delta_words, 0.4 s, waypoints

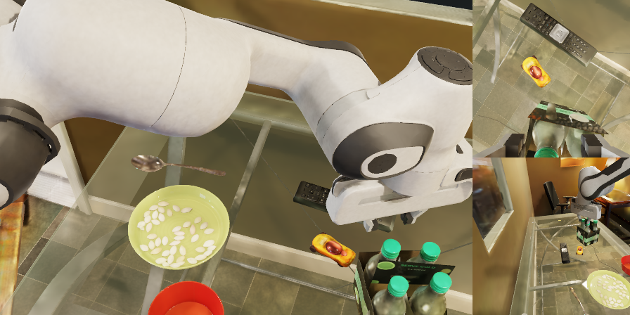R 226 616 438, 0 100 0, 98 0 21, 45. Camera 801, 0 74 67, 100 0 0

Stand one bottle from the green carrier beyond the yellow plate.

R right 1 up 15 near 36 cw 13 close 2
